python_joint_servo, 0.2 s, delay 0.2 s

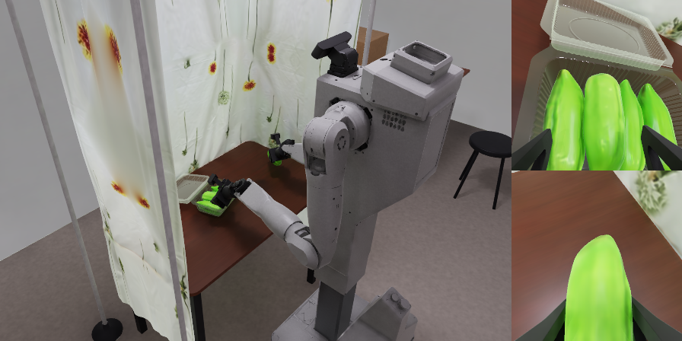R joints 0 -10 8 92 -36 -34 -41, 610 -281 70, 68 -30 -67, -41 -91 -1, 46. L joints -9 6 -11 -102 39 27 -29, 568 166 95, 81 1 -58, 25 -91 33, 72. Torso joints -228. Base. Head 0 60. Camera -634 1220 1317, 56 -61 -56, -74 -67 0
right.servo_j([0.001, -0.171, 0.146, 1.598, -0.630, -0.593, -0.713])
right.gripper.move(0.046)
left.servo_j([-0.158, 0.104, -0.190, -1.772, 0.683, 0.466, -0.513])
left.gripper.move(0.072)
torso.move(-0.228)
base.move(0.000, 0.000, 0.000)
head.move(0.000, 1.055)

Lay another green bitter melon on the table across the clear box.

right.servo_j([0.002, -0.170, 0.147, 1.598, -0.630, -0.594, -0.712])
right.gripper.move(0.030)
left.servo_j([-0.155, 0.100, -0.190, -1.772, 0.683, 0.463, -0.513])
base.move(0.000, 0.000, -0.001)
